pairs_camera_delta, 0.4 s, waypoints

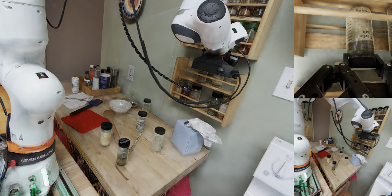R 326 -142 726, 47 25 85, -77 -35 53, 45. Camera 510, 17 -92 -36

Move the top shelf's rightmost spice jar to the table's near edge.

position x=-16 y=-10 z=-23 rotation rx=+10.3 ry=+4.8 rz=-7.9 grip=-40
